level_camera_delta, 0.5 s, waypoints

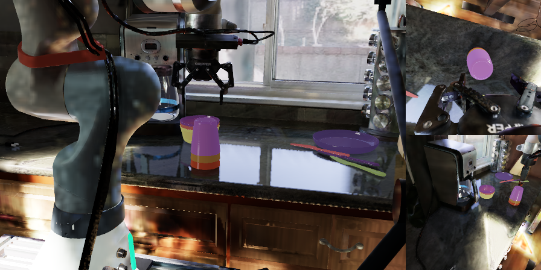R -1 232 1055, -1 100 0, -100 -1 2, 88. Camera 391, 0 28 96, 100 0 0

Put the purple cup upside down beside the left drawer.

R511563499500499499500
